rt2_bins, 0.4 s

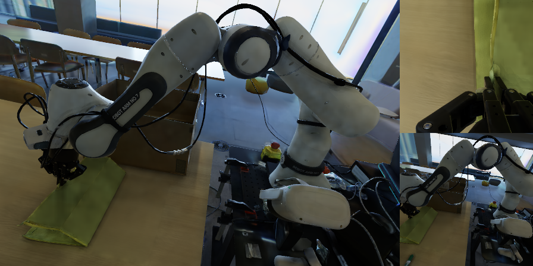R 760 184 91, 24 5 -97, -97 -8 -25, 9. Camera 336 584 603, 4 -86 -50, -98 -14 16

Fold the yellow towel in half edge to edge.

0 136 129 105 129 125 127 255
